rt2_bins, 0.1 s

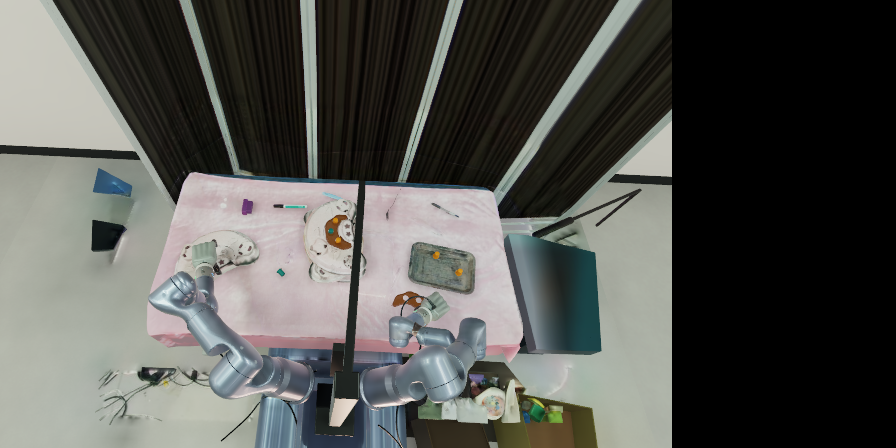R 327 -315 23, 41 34 -85, 64 -77 0, 47, tips -23 88 126, -37 130 140, -40 79 98, -50 82 79, -68 78 74. L 440 456 93, 20 -16 -97, 94 29 15, 96, tips -8 65 137, 4 153 140, 15 78 86, 28 81 72, 46 79 68. Camera -146 24 1382, 51 0 -86, 4 -100 3

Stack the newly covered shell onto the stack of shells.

0 128 128 127 128 128 128 177 128 128 128 128 128 128 128 128 128 128 128 128 128 128 128 127 130 127 126 129 130 22 128 128 128 128 128 128 128 128 128 128 128 128 128 128 128
